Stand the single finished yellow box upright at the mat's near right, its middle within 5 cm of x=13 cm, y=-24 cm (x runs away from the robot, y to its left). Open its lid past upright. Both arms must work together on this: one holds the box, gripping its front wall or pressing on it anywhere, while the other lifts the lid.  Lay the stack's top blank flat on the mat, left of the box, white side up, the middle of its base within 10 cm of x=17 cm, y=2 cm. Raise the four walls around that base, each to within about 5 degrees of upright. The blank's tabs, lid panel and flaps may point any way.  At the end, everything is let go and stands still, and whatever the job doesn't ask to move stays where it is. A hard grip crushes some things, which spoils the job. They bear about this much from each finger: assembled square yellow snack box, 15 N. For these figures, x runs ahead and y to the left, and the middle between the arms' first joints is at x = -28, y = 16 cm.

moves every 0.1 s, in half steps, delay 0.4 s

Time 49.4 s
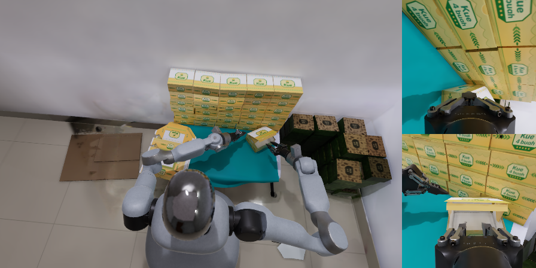C562 R613801395465559573590501543031e626735256 L577805417575547546540412526000e438767349

R532512531 L489484472504502497500
R515518534 L485486464504504497500
R498524535 L484486456
R491522536 L484484456501502496500
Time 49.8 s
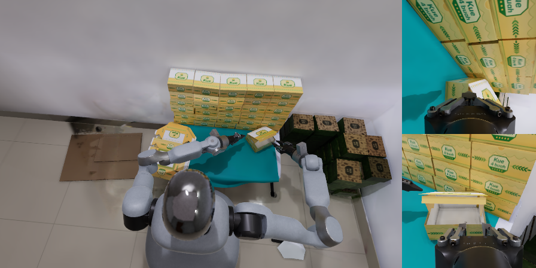C562 R622805399466560572591501542031e626739262 L575804411576547545539412526000e433767348

R484522536 L485484454501504496500
R484524536 L482486457504504497500
R490516520500502502495 L484484456
R497508505500502502495 L486486456501504496500
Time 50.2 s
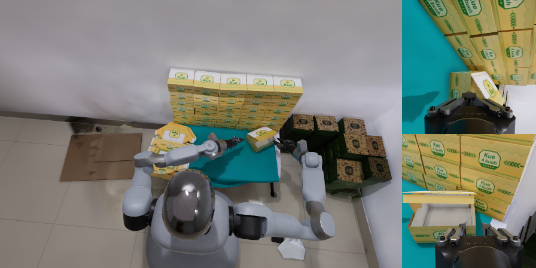C562 R626809406466559573591501542031e624746269 L572802403577546544539411524000e427768346

R502504498498502500494 L486486458
R502504498498500500494 L486486468
R502502498500500500494 L491486473504502497500
R502502500500500498494 L494488489e491508487
